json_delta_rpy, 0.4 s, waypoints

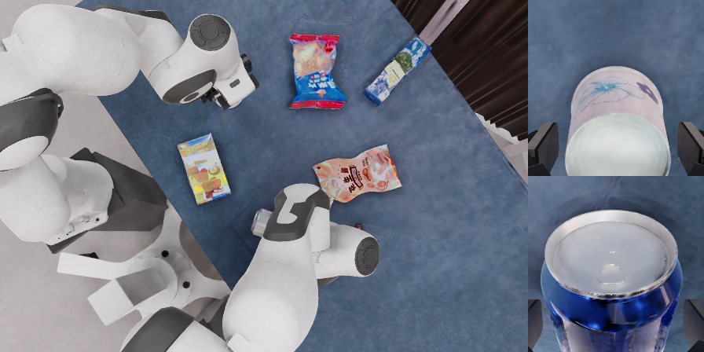R 327 -97 32, -30 40 -87, -81 -58 1, 85. L 421 244 61, 0 0 -100, -100 1 0, 72. Camera 307 -93 1214, 5 10 -99, 81 -58 -1

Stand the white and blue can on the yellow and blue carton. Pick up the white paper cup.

{"right": {"position": {"x": 1.3, "y": -0.4, "z": 0.5}, "rotation": {"roll": 0.1, "pitch": -0.1, "yaw": -0.1}, "grip": 0.72}, "left": {"position": {"x": 0.3, "y": -0.1, "z": -0.7}, "rotation": {"roll": 0.0, "pitch": -0.6, "yaw": 0.5}, "grip": 0.70}}
